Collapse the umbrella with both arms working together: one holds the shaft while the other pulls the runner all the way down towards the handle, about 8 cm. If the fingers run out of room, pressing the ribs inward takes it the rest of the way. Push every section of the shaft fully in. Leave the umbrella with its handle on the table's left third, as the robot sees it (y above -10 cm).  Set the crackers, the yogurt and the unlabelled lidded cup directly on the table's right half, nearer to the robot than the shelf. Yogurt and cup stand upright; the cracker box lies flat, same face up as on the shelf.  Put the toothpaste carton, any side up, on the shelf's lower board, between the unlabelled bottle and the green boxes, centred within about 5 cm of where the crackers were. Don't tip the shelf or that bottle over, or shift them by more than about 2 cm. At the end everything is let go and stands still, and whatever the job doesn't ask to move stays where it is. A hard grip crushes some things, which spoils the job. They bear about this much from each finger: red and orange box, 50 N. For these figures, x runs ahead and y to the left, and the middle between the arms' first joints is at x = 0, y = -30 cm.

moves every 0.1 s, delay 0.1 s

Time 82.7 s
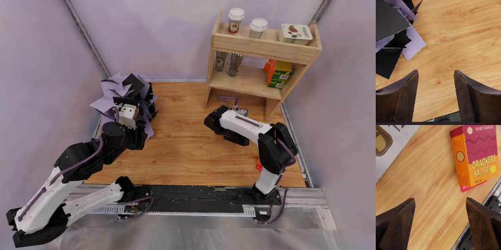C559 R563689342572565523563452439069 L453644331522551583597499475047

R475512523519524514500
R475512523518524514500
R474512523518524514500
R475512521517522513500
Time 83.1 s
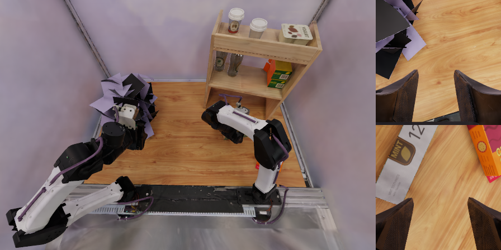C559 R557690349570568521553471420073 L453644331522551583597499475047

R480511516513518511500
R482510514511516510500
R484509513509514509500
R484509512508513508500
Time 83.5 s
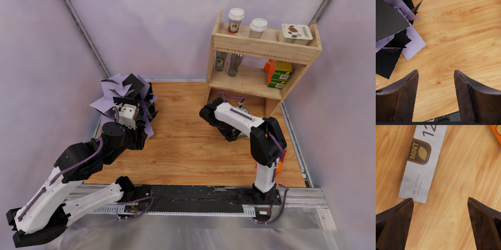C559 R553691354568571521542487410073 L453644331522551583597499475047

R486510511507511508500
R488509509505510507500
R488509509505509507500
R487509510505509507500
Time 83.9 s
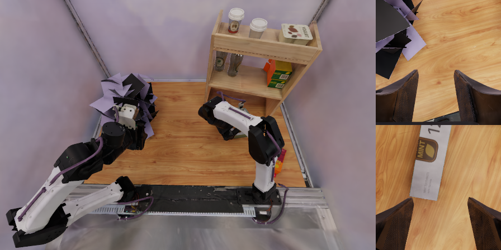C559 R551691356567571520535494406073 L453644331522551583597499475047

R487509510505509507500
R488509508503507506500
R490508506502505505500
R492508504500503504500
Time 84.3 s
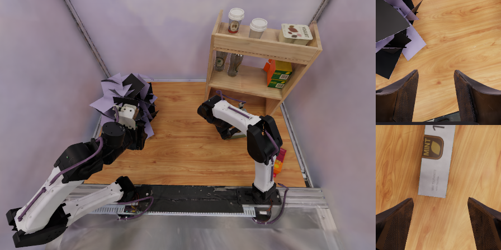C559 R549691359566572520529501404073 L453644331522551583597499475047

R493508503500503504500
R493508503499502504500
R493508503499502504500
R494507503499502504500
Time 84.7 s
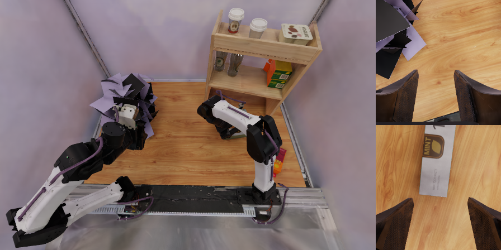C559 R549691359566573520528501404073 L453644331522551583597499475047

R495505503500501503500
R496502503
R497501502
R498500502
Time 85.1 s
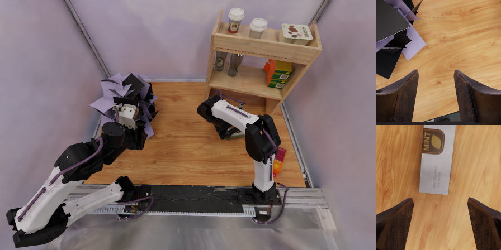C559 R548693359564575518526500403073 L453644331522551583597499475047

hold
hold
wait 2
R505506502
R510512505
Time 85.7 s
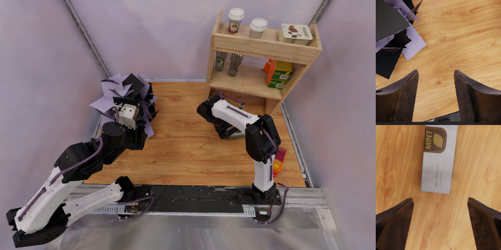C559 R547693360563575518526501403073 L453644331522551583597499475047

R516523508499498499500
R522530507498498498500
R518526505498497497500
R514523504499496498500
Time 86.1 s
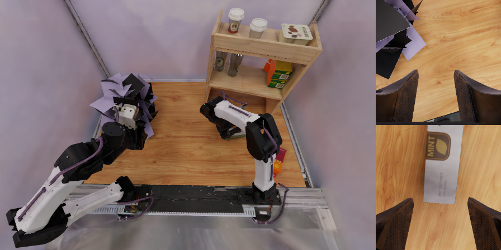C559 R551699362563576518524502403073 L453644331522551583597499475047

R511522504499496497500
R510519501499496497500
R511518501499497496500
R511517500499497496500
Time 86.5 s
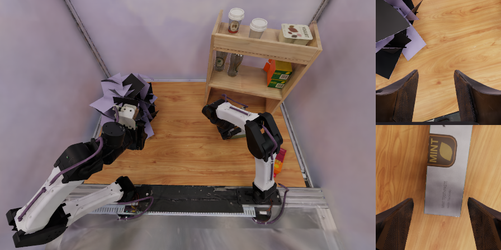C559 R552704363561577519526503403073 L453644331522551583597499475047

R511517499498498496500
R511515498498498495500
R511514498498498495500
R511513496498498495500
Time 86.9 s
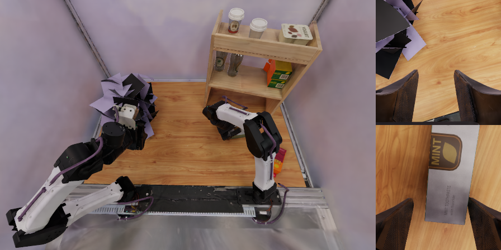C559 R553707364561577519526503403073 L453644331522551583597499475047

R512513496498498495500
R512514496498498495500
R512511497498498495500
R511509496498498495500
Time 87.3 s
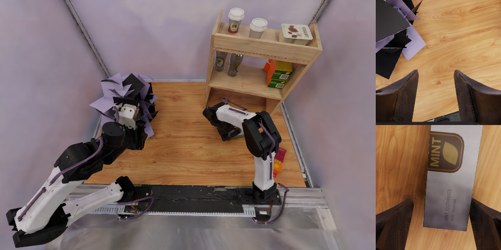C559 R553710364561577519526503403073 L453644331522551583597499475047

R510506496499498496500
R510505495498498495500
R510504495498498495500
R510503496498498495500
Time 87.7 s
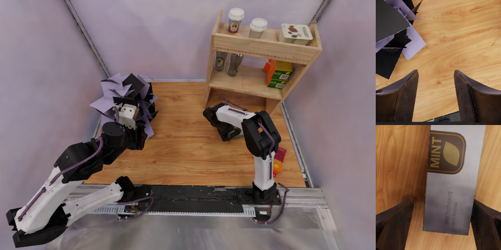C559 R554711365561577519526503404073 L453644331522551583597499475047

R509503496498498496500
R507502497499499497500
R504501499
hold
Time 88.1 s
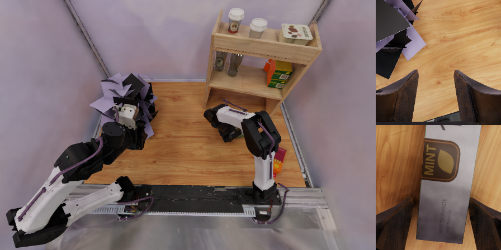C559 R556712363564575519528501404073 L453644331522551583597499475047

hold
hold
hold
R499500499500500501460
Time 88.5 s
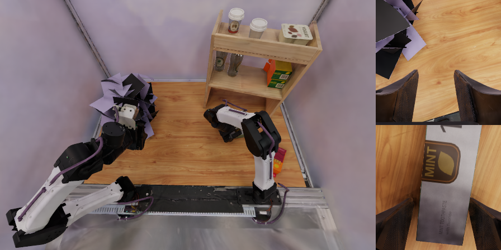C559 R556712364564574519528501404073 L453644331522551583597499475047

R499500499500500501460
R499500499500500501468
R499500499500500501480
R499500499500500501480
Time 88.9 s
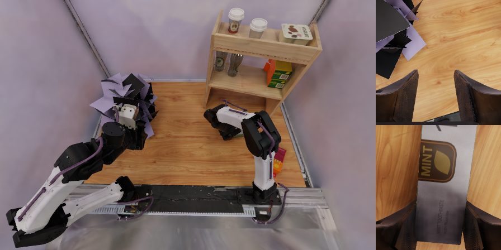C559 R556712364564574519528501404050 L453644331522551583597499475047

R499500499500500501480
hold
hold
hold
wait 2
